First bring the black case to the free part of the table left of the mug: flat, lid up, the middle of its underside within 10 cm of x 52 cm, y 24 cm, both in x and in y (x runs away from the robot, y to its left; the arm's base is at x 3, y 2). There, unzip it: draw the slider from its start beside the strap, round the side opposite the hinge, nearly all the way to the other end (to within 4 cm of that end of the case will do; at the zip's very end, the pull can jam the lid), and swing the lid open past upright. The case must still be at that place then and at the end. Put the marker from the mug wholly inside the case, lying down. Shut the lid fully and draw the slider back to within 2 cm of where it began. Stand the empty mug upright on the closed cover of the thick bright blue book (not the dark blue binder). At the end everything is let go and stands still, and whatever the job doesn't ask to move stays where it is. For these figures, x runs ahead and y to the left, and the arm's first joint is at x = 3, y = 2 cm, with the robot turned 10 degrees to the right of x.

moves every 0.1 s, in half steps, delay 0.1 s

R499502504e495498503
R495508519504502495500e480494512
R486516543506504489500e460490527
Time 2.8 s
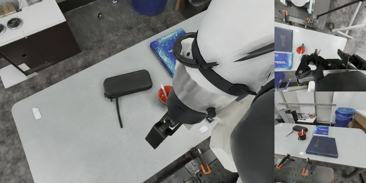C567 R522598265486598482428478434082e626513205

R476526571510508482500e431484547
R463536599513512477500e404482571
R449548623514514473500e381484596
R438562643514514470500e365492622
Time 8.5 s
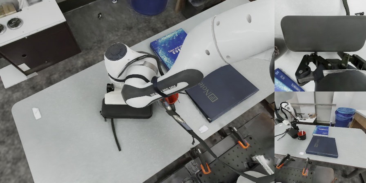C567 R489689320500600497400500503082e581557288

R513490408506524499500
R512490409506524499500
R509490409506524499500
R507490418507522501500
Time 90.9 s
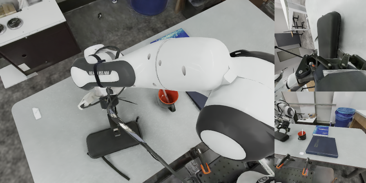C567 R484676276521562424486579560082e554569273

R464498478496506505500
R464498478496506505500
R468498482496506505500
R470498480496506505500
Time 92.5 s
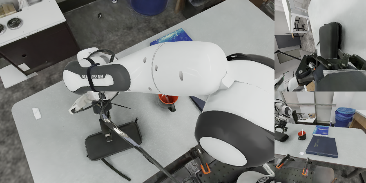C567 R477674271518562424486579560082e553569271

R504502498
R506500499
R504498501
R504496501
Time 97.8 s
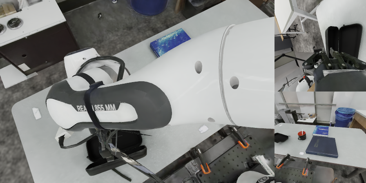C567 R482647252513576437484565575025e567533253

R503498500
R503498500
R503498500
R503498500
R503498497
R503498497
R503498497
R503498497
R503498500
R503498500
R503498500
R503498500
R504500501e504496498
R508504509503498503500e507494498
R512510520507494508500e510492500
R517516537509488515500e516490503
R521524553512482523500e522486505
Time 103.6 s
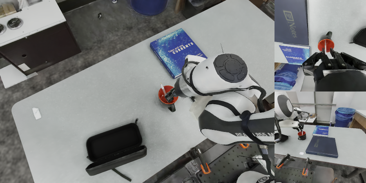C567 R541660315483596523423502436025e600515246

R477564515
R475560515
R477550512
R480546512
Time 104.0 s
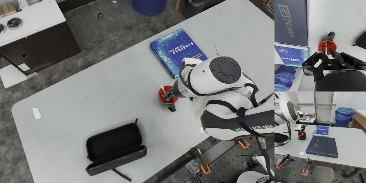C567 R540667316482596522424501435025e597518252

R483540512
R486538511
R487538510
R488534508
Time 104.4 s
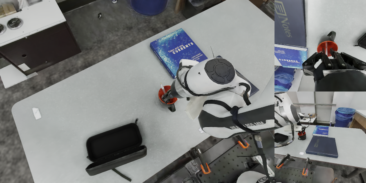C567 R539670317482596521424500435025e595520256

R488534508
R490534510
R491530508
R492526507
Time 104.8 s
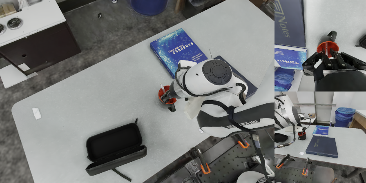C567 R538672317482596521424500435025e593522257

R492522507
R493520505
R495518506
R495516503
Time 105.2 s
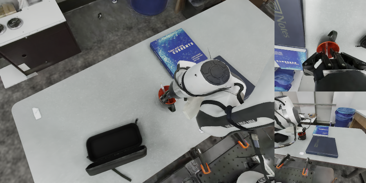C567 R538673318482596521424500435025e591523259

R495512503
R497508503
hold
hold
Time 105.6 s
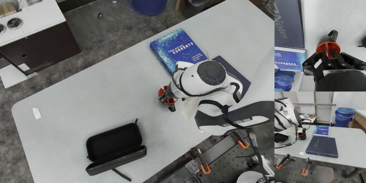C567 R537675318482596521423500436025e590524260

R501496498
R501496498
R501496498
R501496498
R501496498
R501496498
R501496498
R501496498
R501496498
R501496498
R501496498
R503496497
R503498497
R504500495
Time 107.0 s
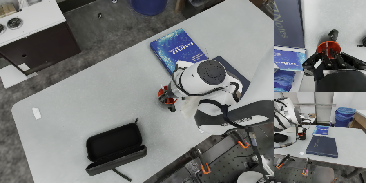C567 R537675319482596521423500436025e590524260

R504500495
R504500495
R503500497500500500475
R501500498500500500475
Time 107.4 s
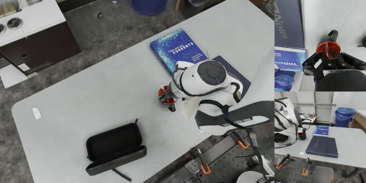C567 R537675318482596521423500436023e590524260

R500500500500500500477
R499500502500500500486
R499500502500500500491
R499500502500500500491
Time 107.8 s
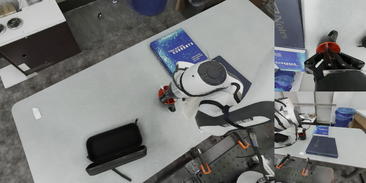C567 R537675318482596521423500436010e591523260

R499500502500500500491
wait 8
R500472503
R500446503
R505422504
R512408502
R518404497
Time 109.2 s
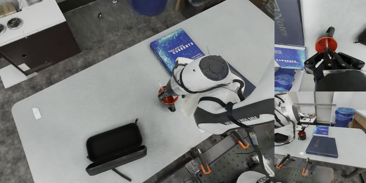C567 R534666320480596521423498437010e596520255

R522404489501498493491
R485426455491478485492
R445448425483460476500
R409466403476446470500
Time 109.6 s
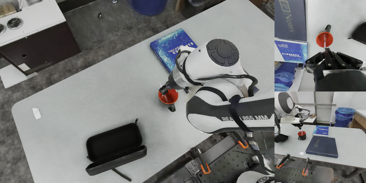C567 R534655317483597518425499433000e600515246

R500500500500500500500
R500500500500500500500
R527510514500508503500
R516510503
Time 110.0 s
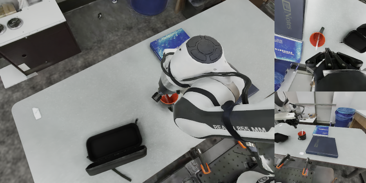C567 R530653311488599513432501427000e599514241

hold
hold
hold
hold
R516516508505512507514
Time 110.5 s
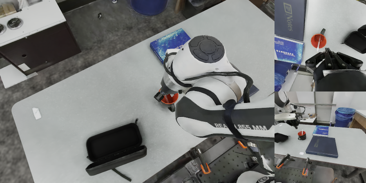C567 R530653311489599513432501427000e599514241

R536532513510526510512
R549546516511538514521
R551556513512544517512
R528572510506532512510
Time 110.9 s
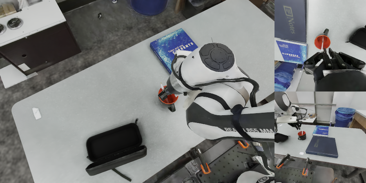C567 R537657315486597522422503437020e600515244

R508580509500520510500
R492568507497512507500
R480564512496508505500
R475558518
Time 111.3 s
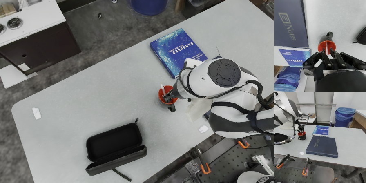C567 R540665315484596524418501443023e599517251

R475554518
R479544516
R483542515
R486538514
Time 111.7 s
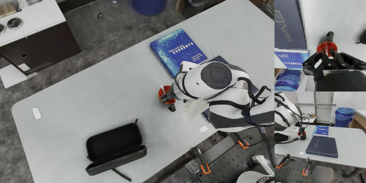C567 R538671316484596524417500444023e595521257

R487536513
R487534513
R488530511
R490530510
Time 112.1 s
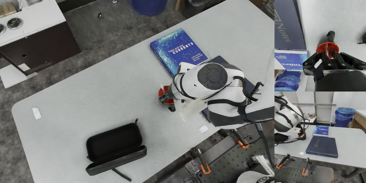C567 R538674317484596524417500444023e592523260

R490532510
R491528508
R492524507
R492518507
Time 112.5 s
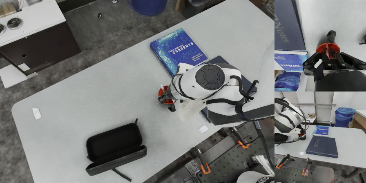C567 R537676318484596524417500444023e590524261

R495516506
R495514506
R496514505
R495514503
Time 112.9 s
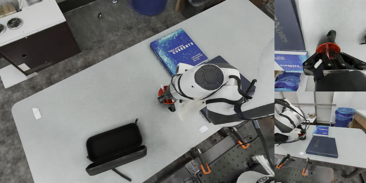C567 R537676318484596524417500444023e589525262

R496510502
R496506502
hold
hold
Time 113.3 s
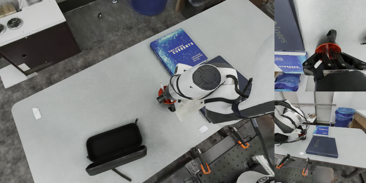C567 R536678319484596523417500445023e588526263

hold
hold
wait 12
R504500498500500500477
R504500498500500500477
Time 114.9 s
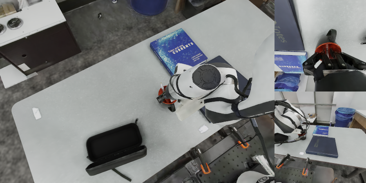C567 R536678319484596523417499445022e588526263

R504500498500500500479
R506500499500500497488
R506502499500500497490
R506502499500500497490
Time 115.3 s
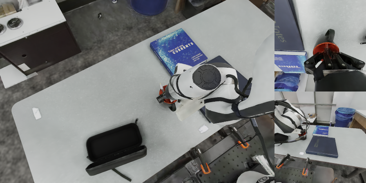C567 R536678319483596523417499444011e588526263

R506502499500500497490
R506502499
R506502499
R506502499
R506502499
R506502499
R506502499
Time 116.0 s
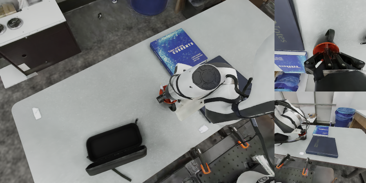C567 R536677319484596523417500444011e588526263

R504502498
hold
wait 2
R501478498
R501454498
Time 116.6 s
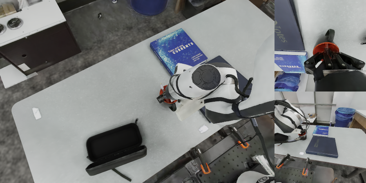C567 R536677319485596523417500445011e590525262

R501430498
R500410500
R499398502505498504490
R499394502505498504490
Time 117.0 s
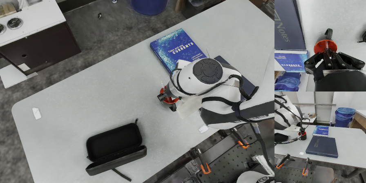C567 R537672318486597521416499445011e596522260

R499394502506498502490
R499396504507496501490
R461432476496474492490
R423468445485450483490
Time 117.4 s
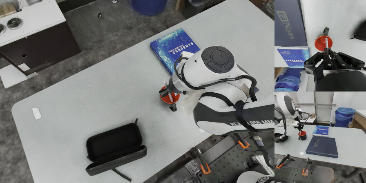C567 R537660317486597519417498444011e600516250

R384498424478434477490
R358512421475426474490
R343522427474424471490
R335530430476422470490
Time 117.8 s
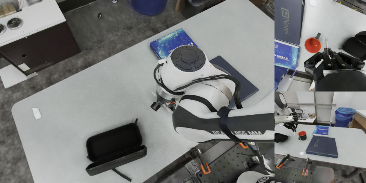C567 R525660300501600503443503418011e595518249

R334538432478424467490
R331546432479424465490
R331550432485426462490
R330554434489426460490
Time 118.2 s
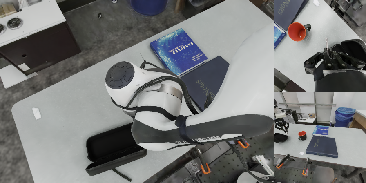C567 R506664284524597497481502402011e583528260

R334558438496428458490
R339560441500430459490
R357558454504442467490
R374554465506454474490
